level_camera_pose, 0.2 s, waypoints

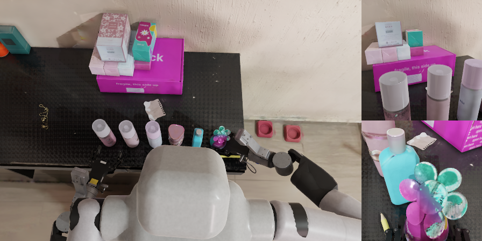R 166 1067 336, -76 47 45, 51 0 86, 61. L -235 990 266, 30 24 92, 95 0 -31, 70. Camera 1107, 2 93 37, 100 -2 0
R542767334424547545551500586061 L441747316530524592595500469070

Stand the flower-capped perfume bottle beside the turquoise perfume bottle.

R542767334424547545551500586070 L441747317530525592595500469070
